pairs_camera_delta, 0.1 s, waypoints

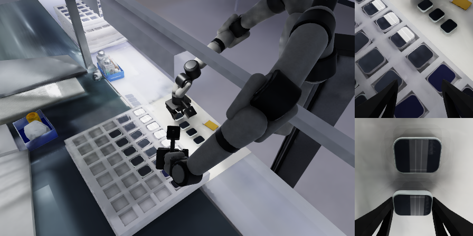R 4 -12 1184, 0 70 72, -82 42 -40, 47. L -12 132 889, 5 -2 100, 100 5 -5, 55. Camera 846, 0 -70 -71

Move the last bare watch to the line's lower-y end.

R: position x=-2 y=-1 z=-1 rotation rx=+0.1 ry=-0.7 rz=+0.2 grip=-7 | L: position x=+0 y=+0 z=+0 rotation rx=-0.1 ry=-0.1 rz=-0.1 grip=-1
